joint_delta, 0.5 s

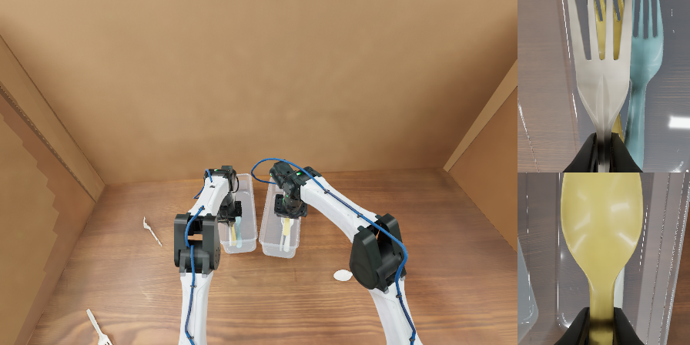R joints 30 130 120 -65 5 37, 447 -18 129, 26 6 -96, -14 -99 -9, 14. L joints -9 142 126 -74 0 -10, 473 190 53, -1 0 -100, 6 -100 0, 7. Camera -53 73 843, 71 0 -71, -3 -100 -4

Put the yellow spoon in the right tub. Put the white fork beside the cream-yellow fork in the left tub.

R504649589466510532486 L496519541483498490514
